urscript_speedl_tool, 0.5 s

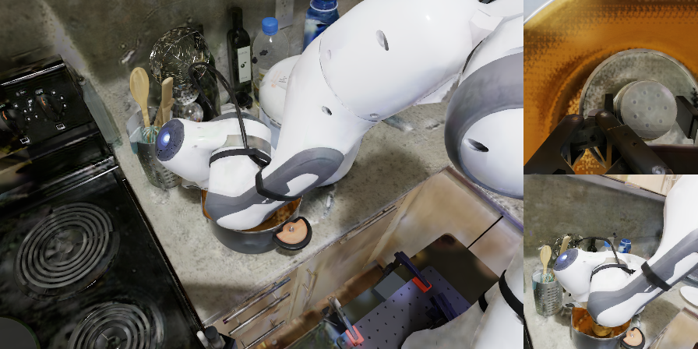R -3 712 460, 42 87 28, 56 -1 -83, 60. Camera 784, 0 81 59, 100 0 0

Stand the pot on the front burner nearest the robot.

speedl(in_tool([0.000, -0.001, 0.000, 0.00, 0.00, 0.00]), a=5)
rq_move(82)
